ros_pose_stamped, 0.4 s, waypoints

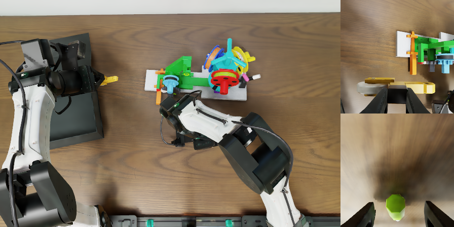R 276 -85 17, 5 -50 -87, 99 10 -1, 46. L 398 251 196, 47 -47 -75, -7 -86 50, 16. Camera 42 40 915, 33 2 -94, 0 -100 -2
right_pose: {position: {x: 0.2761, y: -0.0847, z: 0.0170}, orientation: {x: 0.648, y: 0.717, z: -0.175, w: 0.190}}
right_gripper: {position: 0.0456}
left_pose: {position: {x: 0.3978, y: 0.2513, z: 0.1961}, orientation: {x: 0.934, y: 0.031, z: 0.244, w: 0.260}}
left_gripper: {position: 0.0161}

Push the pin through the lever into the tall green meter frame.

right_pose: {position: {x: 0.2756, y: -0.0854, z: 0.0196}, orientation: {x: 0.648, y: 0.716, z: -0.173, w: 0.193}}
right_gripper: {position: 0.0003}
left_pose: {position: {x: 0.3979, y: 0.2515, z: 0.1962}, orientation: {x: 0.934, y: 0.031, z: 0.244, w: 0.260}}
left_gripper: {position: 0.0000}
